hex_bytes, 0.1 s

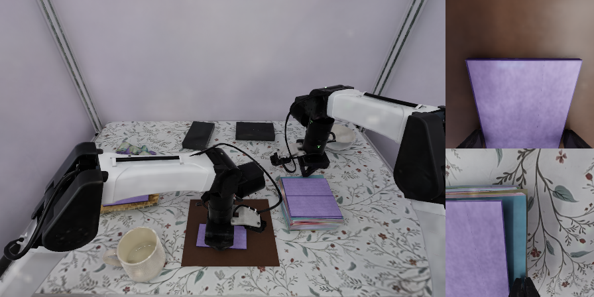R 241 501 481, 0 100 -1, 1 1 100, 0. L -13 563 320, -2 100 0, -5 0 -100, 68. Camera 578, -1 64 77, 100 1 0

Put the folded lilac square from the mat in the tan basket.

800800800800800800FFF8008008007FE7F480048C
